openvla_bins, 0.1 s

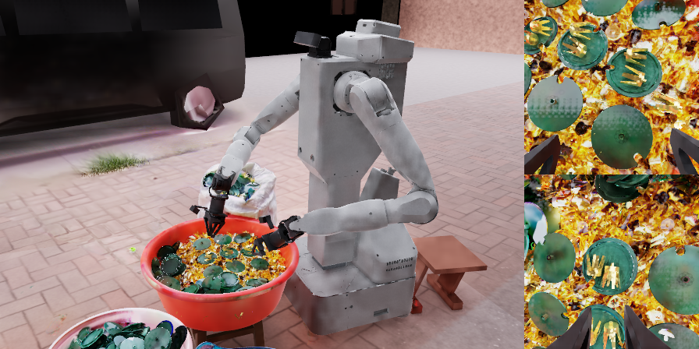R -202 237 1837, -20 98 4, -42 -12 90, 26. L 0 288 1788, -56 48 68, 71 -15 69, 89. Camera 1078, 0 -94 -34

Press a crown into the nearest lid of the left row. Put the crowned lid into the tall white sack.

127 130 128 127 128 131 74 128 131 129 127 130 128 253
